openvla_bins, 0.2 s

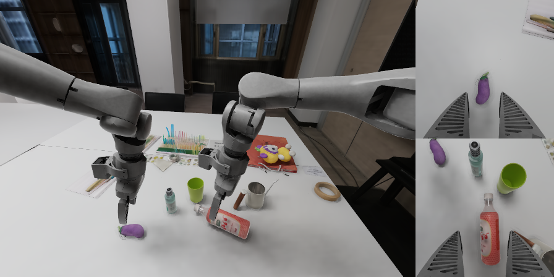R 41 226 576, -11 81 58, 48 -47 74, 101. L -270 245 569, -24 84 48, 0 -50 87, 67. Base. Camera 618, 1 -87 -50

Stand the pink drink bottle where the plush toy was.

124 125 130 135 131 114 216 128 128 128 128 128 128 144 128 128 128
